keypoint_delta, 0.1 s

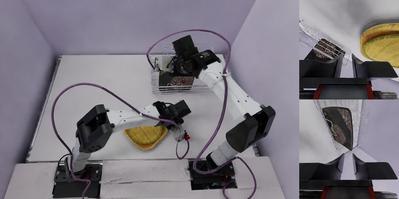R 173 581 527, -6 77 63, -1 -63 77, 30. L 107 760 388, 25 87 42, -79 44 -44, 30. Camera 852, 2 85 52, 100 -2 0

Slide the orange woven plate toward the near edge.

done
